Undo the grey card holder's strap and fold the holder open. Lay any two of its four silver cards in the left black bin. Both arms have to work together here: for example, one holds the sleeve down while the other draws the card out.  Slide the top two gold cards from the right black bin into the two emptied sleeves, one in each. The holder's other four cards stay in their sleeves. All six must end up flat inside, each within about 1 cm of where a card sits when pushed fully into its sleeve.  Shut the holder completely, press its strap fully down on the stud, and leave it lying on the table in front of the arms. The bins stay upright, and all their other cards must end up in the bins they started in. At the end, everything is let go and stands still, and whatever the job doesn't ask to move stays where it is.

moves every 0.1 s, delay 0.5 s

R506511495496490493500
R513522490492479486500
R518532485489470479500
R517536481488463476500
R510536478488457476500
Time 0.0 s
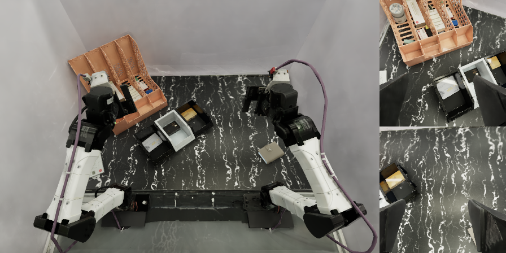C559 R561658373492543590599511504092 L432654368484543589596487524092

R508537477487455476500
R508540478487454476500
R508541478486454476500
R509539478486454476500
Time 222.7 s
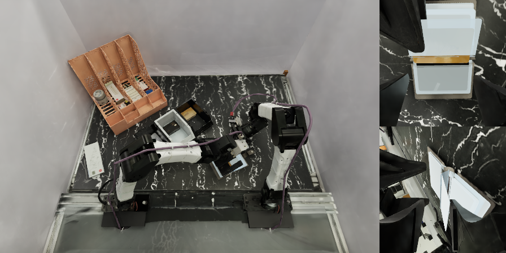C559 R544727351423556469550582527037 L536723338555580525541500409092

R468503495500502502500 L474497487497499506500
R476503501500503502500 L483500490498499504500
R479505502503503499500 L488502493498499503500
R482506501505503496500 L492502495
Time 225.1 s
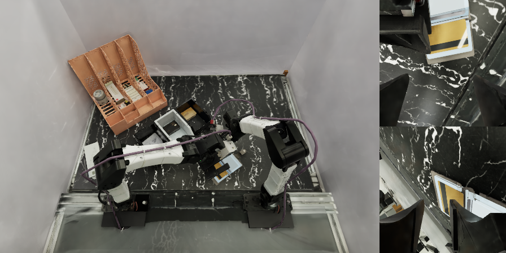C559 R525731342435571474564570531037 L520716331546586521541500409092

hold
R505486503
R510472506
R509472507
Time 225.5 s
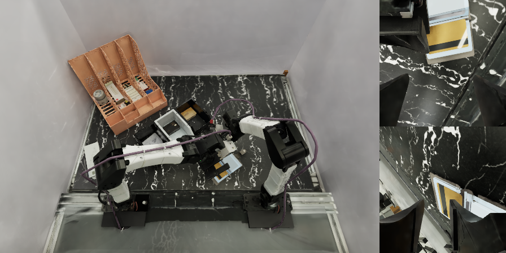C559 R525730342435572475565569532037 L520716331546586521541500409092

R521474510499496503500
R532481509498493506500
R532487505496493505500
R534492502494491507500 L510502504501497498500
R535494499493489509500 L520505507502494497500
R528495499493490509500 L522505507502494497500
R532500503493491511500 L530508510502492495500
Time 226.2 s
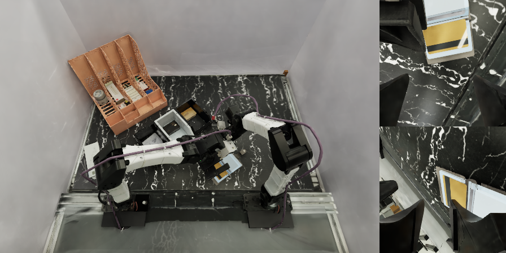C559 R531723346435572476564569534037 L520716331546586521541500409092

R530504502494490511500 L535507513503490493500
R525504502494491511500 L534503514503491492500
R521509502494492510500 L535505514503491492500
R515510501495492509500 L532506513503491492500
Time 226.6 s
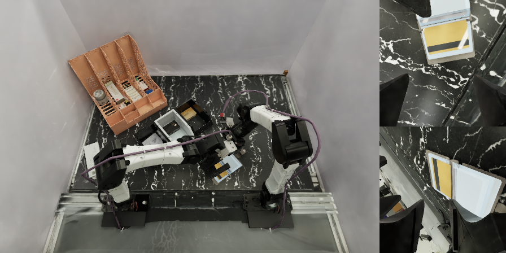C559 R542723347434569469559573535037 L522718331545586523543501410092

R512512502495493508500 L532507512503491492500
R509509501496495506500 L526505510503493493500
R507505501496496505500 L523504509503495494500
R506501500497497504500 L521504509502496494500
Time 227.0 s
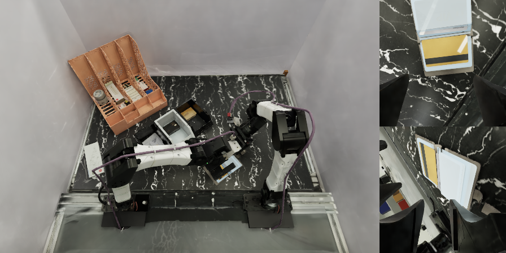C559 R549726348432563463552577535037 L527720333545585527549502413092

R505501501496498503500 L520505508502497495500
R505502499495499503500 L519507507502497495500
R505502499495499502500 L518506507502497496500
R504501499495499502500 L516503506501498495500
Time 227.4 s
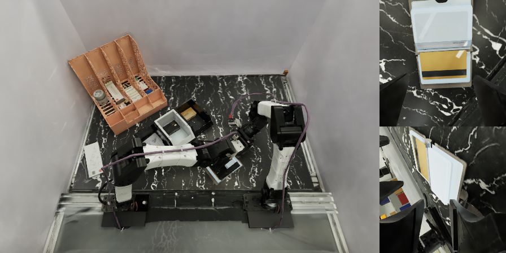C559 R551730349431559458546580538037 L532724334546583531554502416092

R503499500495499502500 L514504506501498496500
R503499500495500502500 L514506505501498496500
R503498499495500501500 L512506505501499497500
R503498498495500501500 L511506504
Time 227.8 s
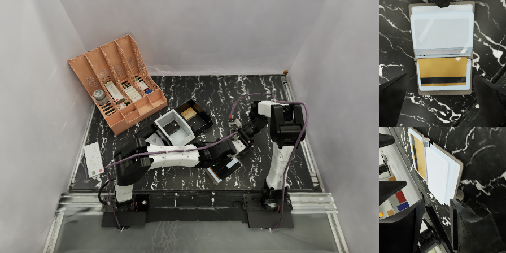C559 R552731349431558457544581538037 L534726335546582533555502417092

R503498498495500501500 L509504504
R502498498497500501500 L509503503
R501498499 L508503503
L508504503
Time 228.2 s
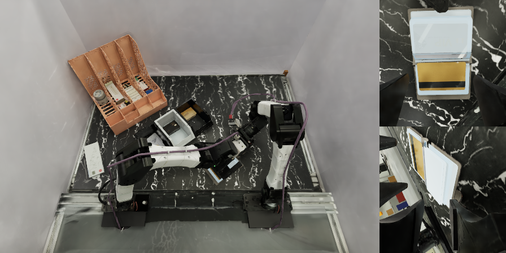C559 R552732350431558457544581539037 L535727336548581533556501417092

L508503503
L506501503
L505497502
L504495501
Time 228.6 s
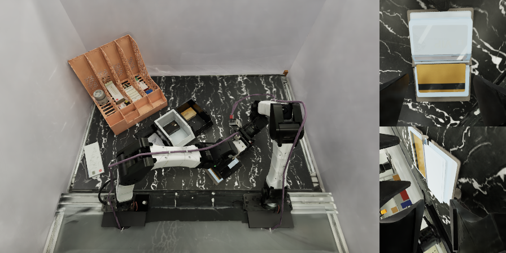C559 R553731349430555455543583535037 L536727336548581533556501417092

L503495501
L501497500
hold
hold
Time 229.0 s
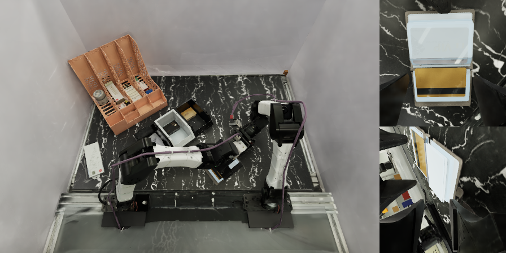C559 R553731349430555454543583535037 L537729336548581534556501417092

hold
R493500503500500500462 L501501502497500504500
R486500505499500501462 L503502504495500507500
R480502506499500502476 L504507505492500511500
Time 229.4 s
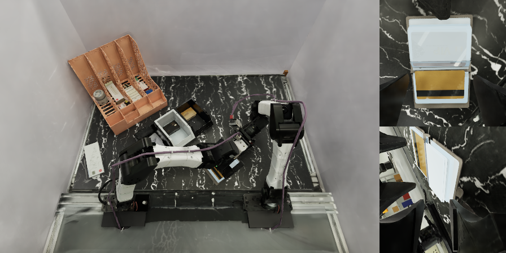C559 R553731349430555454543583535037 L538728337549580534557501418092

R476503506498501502500 L497516502490501515500
R476509504497501503500 L488524500488500518500
R480511505497502503500 L482526498488500518500
R485512505498503503500 L481522496489500516500
R489510504498503502500 L482516495492501512500
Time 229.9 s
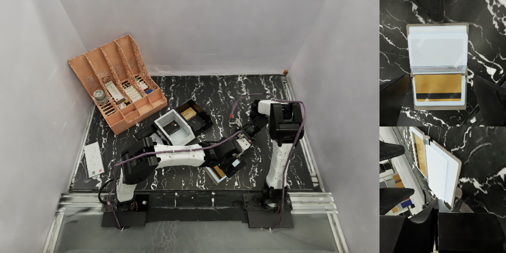C559 R552731351431556455543583536000 L543725338549580534557501418092

R491507503499502502500 L483512495493501509500
R492506502 L485511496495500506500
R492507502 L488513497496500505500
R493507502 L489514498496500504500
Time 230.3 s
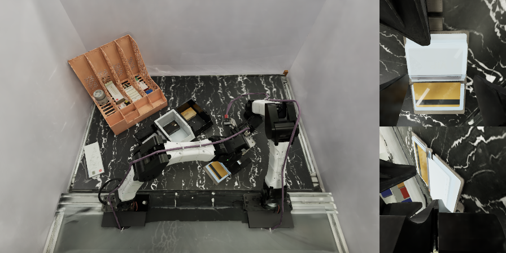C559 R547734351430554453541584535000 L543729339539588528557501418092

R493507502 L489516498496500504500
R493506501 L489519498496500505500
R493504501 L489521498496500505500
R493503501 L489521499496500504500
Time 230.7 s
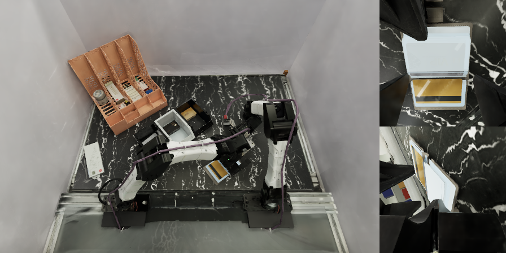C559 R546735351430553453541584534000 L542730338536589526556501417092

R493502500 L489518499496500504500
R493502500 L489515499497500503500
R493502500 L489515499497500504500
R494502500 L489515498497500504500
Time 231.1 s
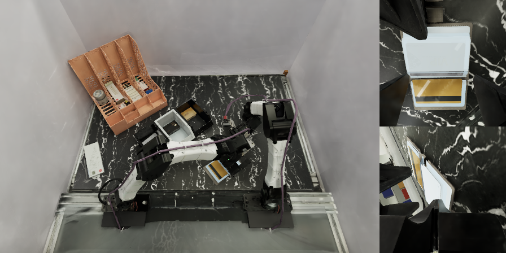C559 R546736352430553453541584534000 L542731338536590526556502417092

R497502500 L488514498497500504500
R498502500 L489513499497500504500
R499501500 L492510499497500503500
L497505500
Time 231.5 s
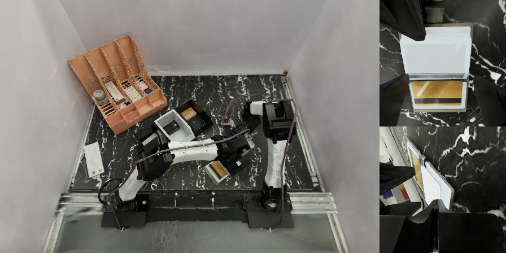C559 R546736352429553453541585534000 L542732338536590526556501417092

L498504499
L498503499
L498503499
L498503499
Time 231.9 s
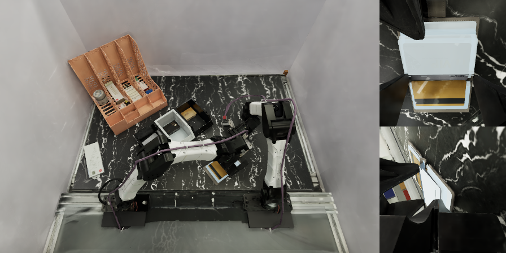C559 R545736352429552453541585533000 L540734338534591524556500417092

L498503499
L498503499
L498502499
L498502499
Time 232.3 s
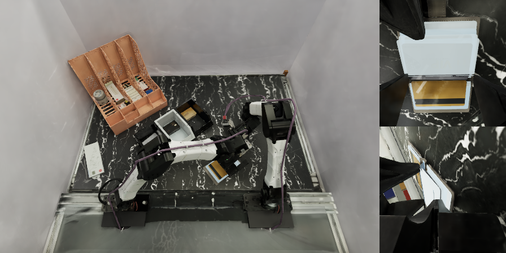C559 R545736352429552453541585533000 L540734338534591524557500418092

L498502499
L498502499
L498502499
L498502499
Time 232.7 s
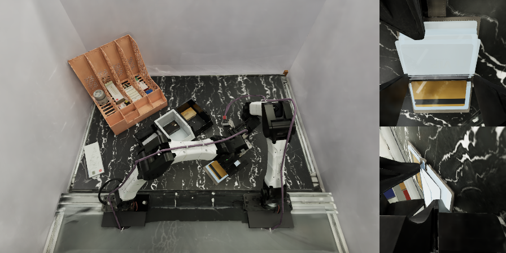C559 R545736352429552453541585533000 L540735338534591523556500417092

L498502500
L498502500
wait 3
R500498501 L500497500
R501496502 L499494500
R502492502 L499492501
R503489503 L499490502
R500488501 L501487503
R497487498 L504481503502500496500
R497487498 L505481503503500496500
R496489497 L505481503503500496500
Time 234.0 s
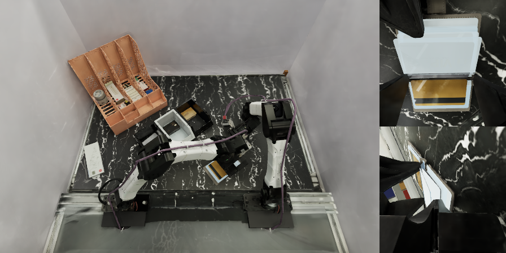C559 R545736352429552453541585533000 L539735337531592522556501417092

R495491497 L505481503503500496500
R495493497 L505481503503500496500
R495494497 L505481503503500496500
R495496497 L505481503503500496500
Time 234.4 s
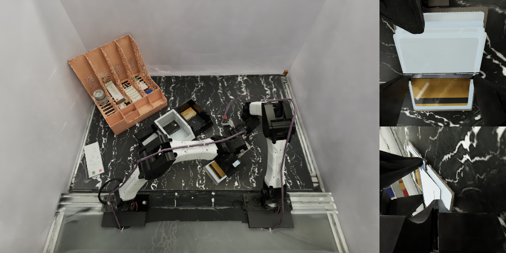C559 R545736352429552453540585533000 L538737337530593521557500418092

R496498497 L506482503503501496500
R496500497 L506482503503500495500
R498501498 L508483504503501495500
L509484504503501494500
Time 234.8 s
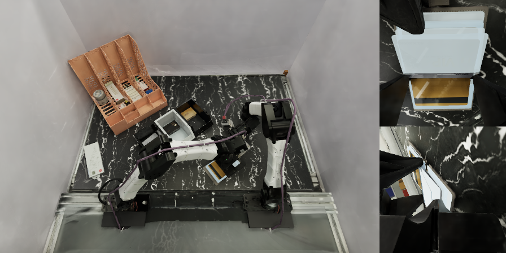C559 R544736352429552453540585533000 L537737337529593521557500418092

L509489503502501495500
L507496502501500497500
L505501501
L503503500
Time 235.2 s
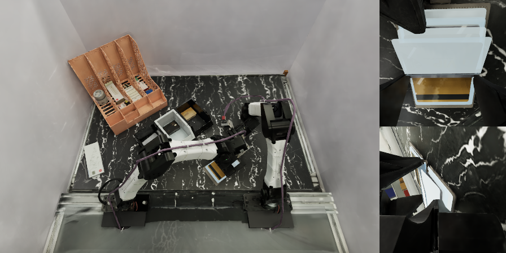C559 R543737351428551453540586533000 L537735337529593521557501418092

L501504500
L501504499
L500505499
L499505499
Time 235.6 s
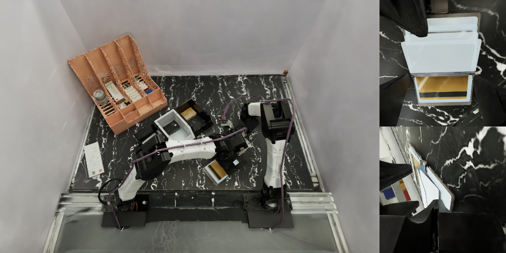C559 R543737351428551453540586533000 L538731338533592523557500418092

L499504499
L499505499
L499504499
L499504499
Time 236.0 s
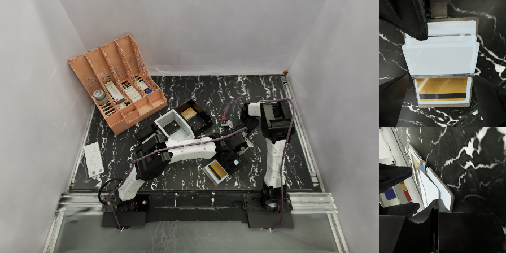C559 R543737351428551454540586532000 L539731338533591523557500418092

R503499501 L497503497502500498500
R505499503 L495501496504500495500
R507498504 L493499494506500492500
R508498505 L491492494507499490500
R508494506 L495486494508499488500
R507490506 L498483496509499486500
R505486507 L501484498507499489500
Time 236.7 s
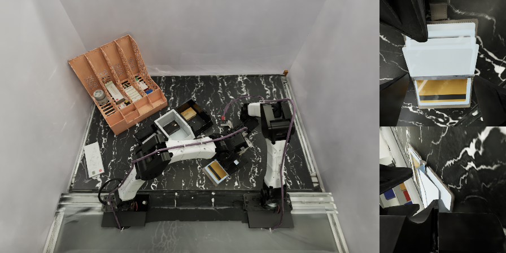C559 R543737351428552453540586533000 L539733339534591524557500418092

R504484506 L502487500505499492500
R502482506 L504489501503499494500
R502483507 L500493500502499496500
R500485505 L498494499501499497500
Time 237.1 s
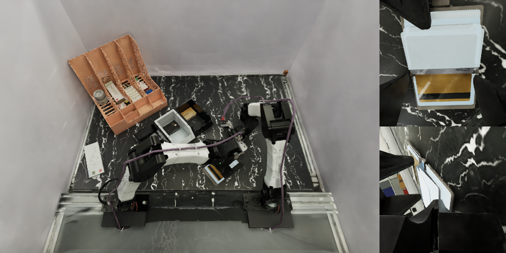C559 R544737351430552452541585533000 L535733336540587529556501417092

R498486504 L496495498
R497488503 L497494498
R498489503 L499494499
R499491503 L501497499
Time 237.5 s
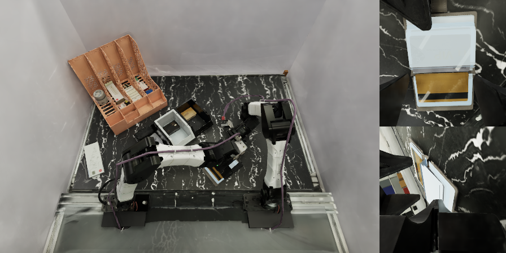C559 R544734350430553451541585533000 L537731337545583532556501417092

R499492503 L500501500
R499492502 L499503499
R499492502 L498503500
R499493503 L499503500
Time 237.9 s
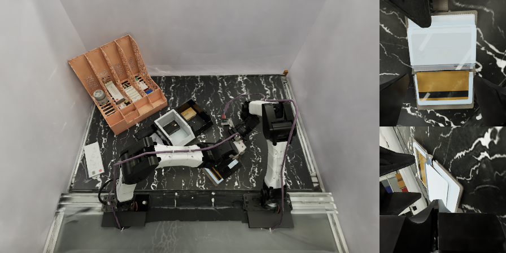C559 R544733351430553453541584535000 L536729336547582533557500418092

R498494504 L499503500
R498495504 L499502500
R498496504 L499502500
R498498502 L499502500
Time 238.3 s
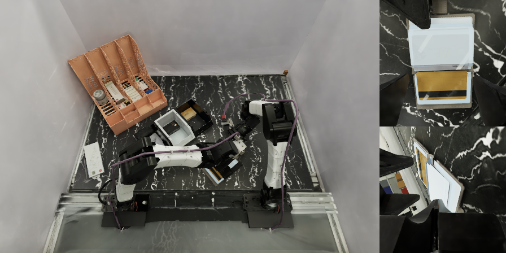C559 R544732351430553452541585534000 L536729336547582533557500418092

R498499502 L499502500
L499502500
L499502500
L499502500
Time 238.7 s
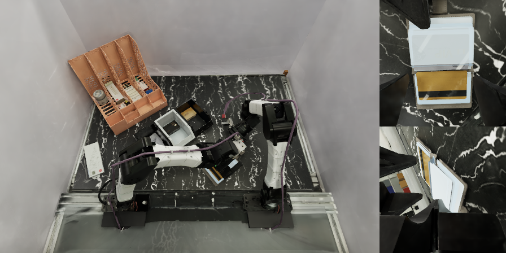C559 R544731351430553452541585533000 L536729336547582533557500418092

L499502500
hold
R498504498501499500500 L499502499
R496508495501497500500
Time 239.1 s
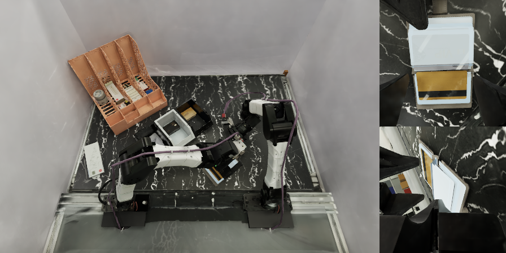C559 R543731351429552453540585533000 L536729336547582533557500418092

R496511495
R497514495
R498516495
R499517495
R500517494 L501502501498500504500
R500517492 L503503502496499507500
R502517492496499499500 L505504502494499509500
R503517492496499499500 L508503502492500510500
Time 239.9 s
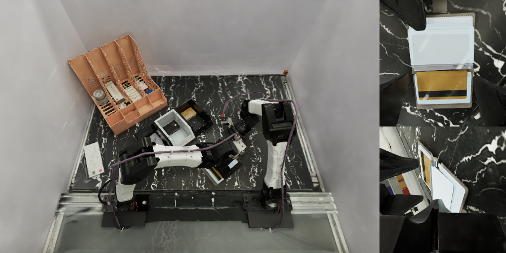C559 R543732352429553453540585536000 L536729336547582533557500418092

R504516492495499499500 L504503501491499511500
R505516493495499499500 L502504501491499512500
R504516493496499499500 L498504501493499509500
R503515492496499499500 L495503500494499507500
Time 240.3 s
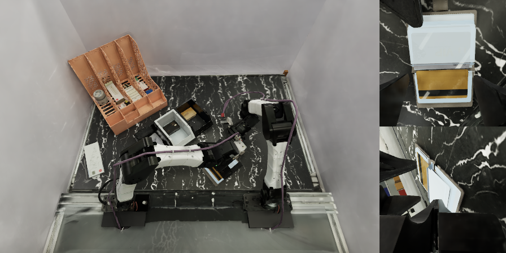C559 R542732353429554454539584537000 L537730337543584532557501418092

R503514493497499499500 L494502499496499504500
R503514493497499499500 L498499501497499502500
R503514493497499499500 L501498502
R503513492496499499500 L503498502
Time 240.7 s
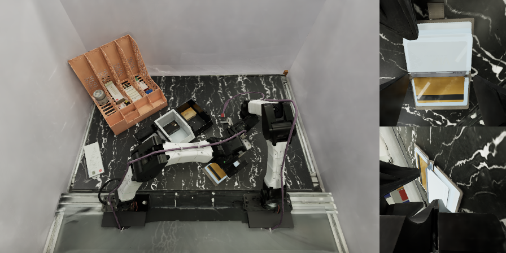C559 R543733353429553454540584537000 L539731337535590526557502418092

R503510493497499499500 L503498502
R502506496 L502499501
R502502499
R502501500
